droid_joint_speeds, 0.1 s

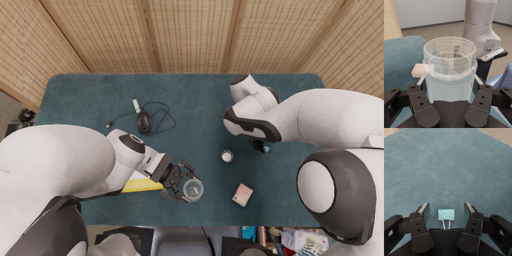R joints -11 31 19 -117 -39 107 117, 458 -298 58, -42 -52 -74, -78 62 0, 54. L joints -35 9 25 -156 -73 102 120, 242 -5 132, -38 -86 -35, -91 41 0, 64. Camera 173 -8 883, 37 3 -93, 10 -100 0

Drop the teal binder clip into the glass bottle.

[0.01, 0.15, -0.04, 0.02, -0.09, 0.11, 0.08, 0.37, 0.00, 0.00, 0.00, 0.00, 0.00, 0.00, 0.00, 0.71]
